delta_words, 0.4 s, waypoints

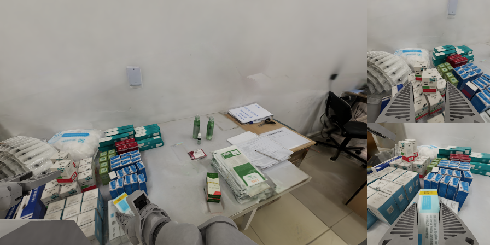R -188 534 299, -62 55 56, 67 0 74, 55. L -456 407 334, -6 52 85, 100 0 8, 79. Base. Camera 613, 1 51 86, 100 -2 0

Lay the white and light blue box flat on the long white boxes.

R down 6 tipaway 0 close 2 L left 1 tipaway 0 open 1
